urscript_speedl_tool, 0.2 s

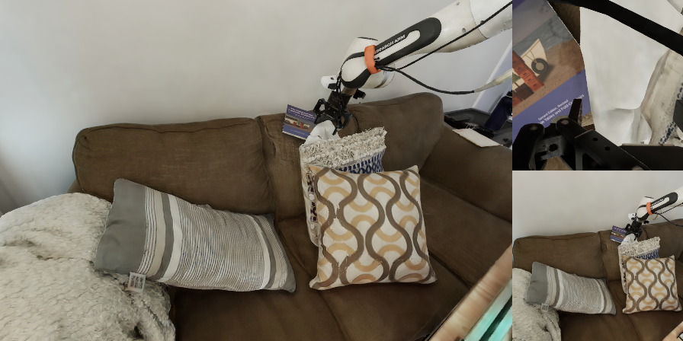R 307 391 896, -16 98 11, 71 20 -68, 87. Camera 947, 3 57 82, 100 -5 0

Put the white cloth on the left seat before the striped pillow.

speedl(in_tool([-0.001, 0.000, 0.030, 0.00, 0.00, 0.00]), a=5)
rq_move(1)
